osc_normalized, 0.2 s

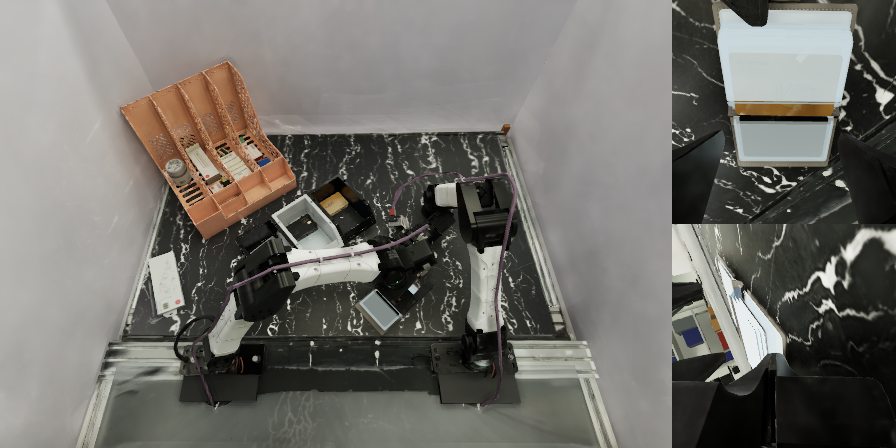R 227 -162 12, -50 70 -51, 31 -40 -86, 0. L 152 -113 54, 21 -25 -95, -74 -67 1, 92. Camera -182 10 962, 51 1 -86, 0 -100 -2

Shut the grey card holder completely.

[0.000, 0.000, 0.000, 0.000, 0.000, 0.000, 1.00, -0.022, 0.043, 0.051, -0.041, 0.042, 0.418, -1.00]
